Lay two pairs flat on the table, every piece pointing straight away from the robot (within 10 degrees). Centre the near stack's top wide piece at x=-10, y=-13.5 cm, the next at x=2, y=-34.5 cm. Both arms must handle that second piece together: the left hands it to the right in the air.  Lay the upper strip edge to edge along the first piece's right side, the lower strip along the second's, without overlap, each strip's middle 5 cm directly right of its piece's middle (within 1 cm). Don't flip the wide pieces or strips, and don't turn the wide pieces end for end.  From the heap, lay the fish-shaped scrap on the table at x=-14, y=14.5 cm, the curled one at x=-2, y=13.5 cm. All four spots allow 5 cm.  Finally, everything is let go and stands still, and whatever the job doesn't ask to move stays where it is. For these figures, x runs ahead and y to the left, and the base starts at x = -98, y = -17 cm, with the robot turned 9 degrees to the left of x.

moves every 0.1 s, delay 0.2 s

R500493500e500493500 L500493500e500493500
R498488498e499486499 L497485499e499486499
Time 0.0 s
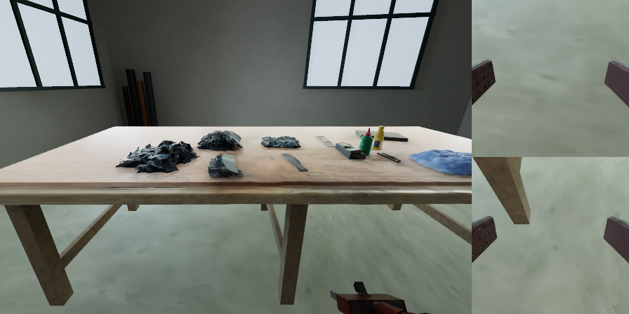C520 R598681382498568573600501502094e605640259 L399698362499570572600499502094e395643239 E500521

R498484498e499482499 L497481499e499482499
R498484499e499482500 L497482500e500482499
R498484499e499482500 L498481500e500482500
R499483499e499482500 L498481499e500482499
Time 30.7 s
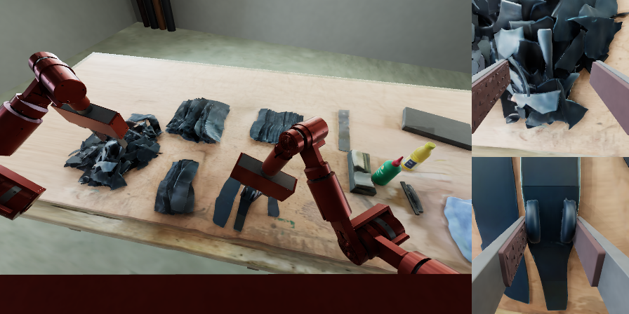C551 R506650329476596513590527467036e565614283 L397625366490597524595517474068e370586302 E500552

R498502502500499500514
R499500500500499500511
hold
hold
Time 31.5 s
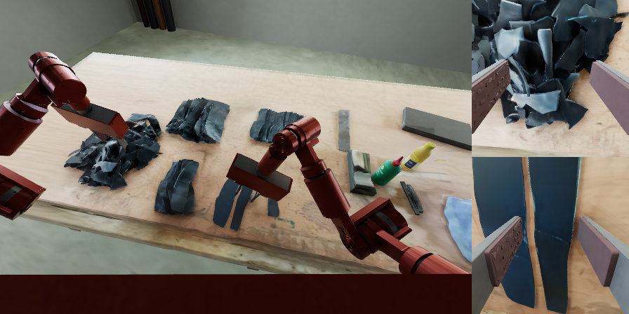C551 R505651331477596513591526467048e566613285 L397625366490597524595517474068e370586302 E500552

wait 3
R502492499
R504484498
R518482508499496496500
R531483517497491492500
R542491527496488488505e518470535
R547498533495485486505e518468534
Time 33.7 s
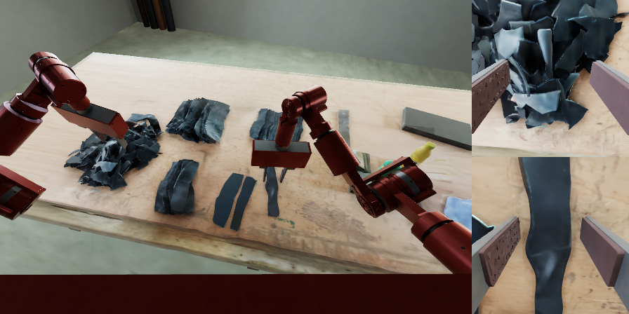C551 R530653347500600501600501497052e574599301 L397625366490597524595517474068e370586302 E500552

R500502500500500500480
R499500500500500500489
R500500499500500500491
R500501500500500500491
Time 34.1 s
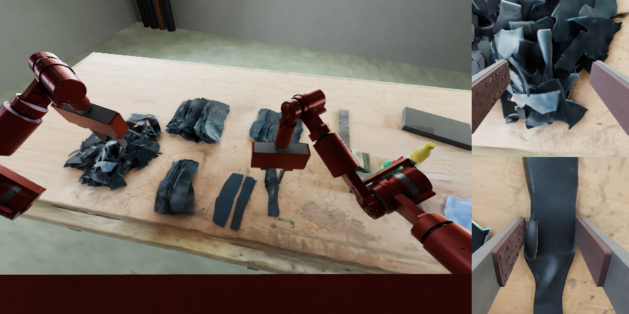C551 R530654347500600501600500497042e574600301 L397625366490597524595517474068e370586302 E500552

R500501500500500500491
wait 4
R500493500
R500486500
R505478499500502500490
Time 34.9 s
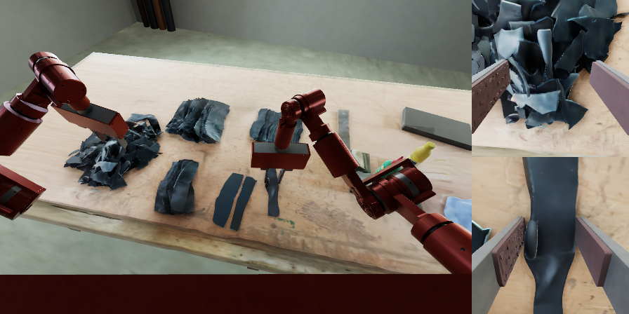C551 R530654346500600501600500497042e574599301 L397625366490597524595517474068e370586302 E500552

R511472498500503500490
R526483496500507500490
R538495494500511500490
R543501492500512500490e521519490
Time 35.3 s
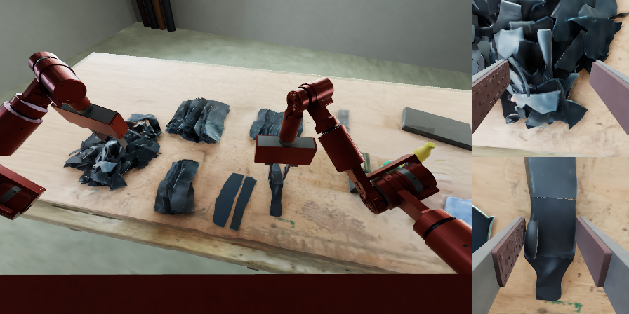C551 R535644346499600502600501492042e577599302 L397625365490597524595517474068e370586302 E500552

R542501493500511500490e519519488
R541502493499511500490
R540502493500511500490
R527511497500508500490
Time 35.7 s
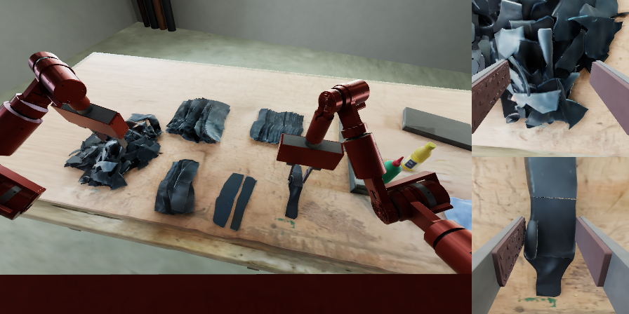C551 R553645343500600501597500475042e586605299 L397625366490597524595517474068e370586302 E500552

R514519500500503500490
R507518502
R503516502
R501509501500500500514
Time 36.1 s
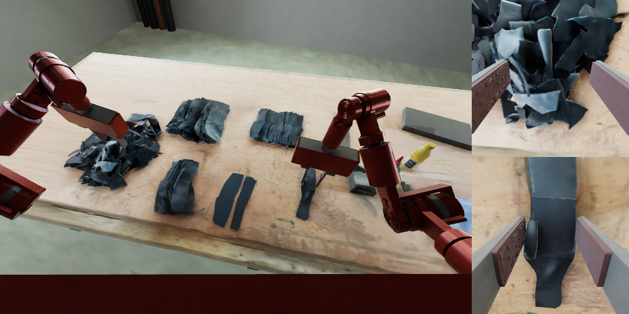C551 R561650342500600501595501468042e592609296 L397625366490597524595517474068e370586302 E500552

R500502500500500500511e495502498
Re495501499
hold
hold
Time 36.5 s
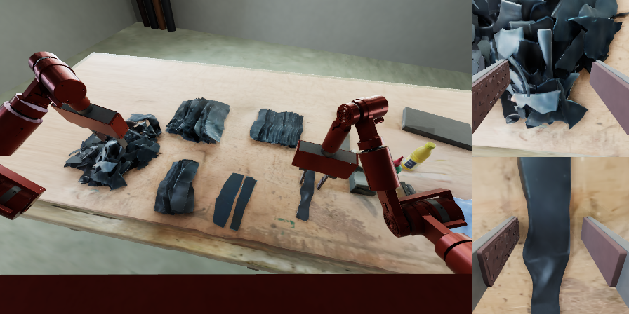C551 R562653343500600502595500468053e592611294 L397625366490597524595517474068e370586302 E500552

hold
hold
hold
hold
